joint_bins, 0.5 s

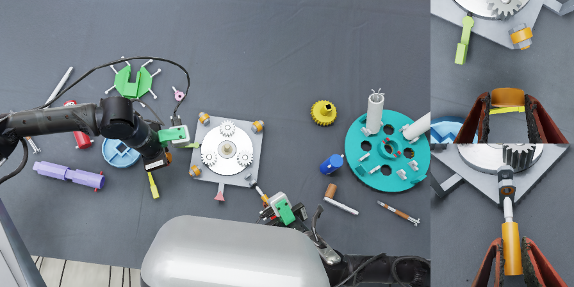R joints -16 133 -36 -103 -69 63, 281 -103 42, 61 47 -63, 61 -79 0, 14. L joints -27 135 -60 7 71 -5, 362 167 109, -6 -29 -95, -93 -32 16, 27. Camera 159 23 1027, 26 3 -96, 10 -99 0

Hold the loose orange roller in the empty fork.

128 128 128 128 128 128 0 129 139 117 113 116 167 43
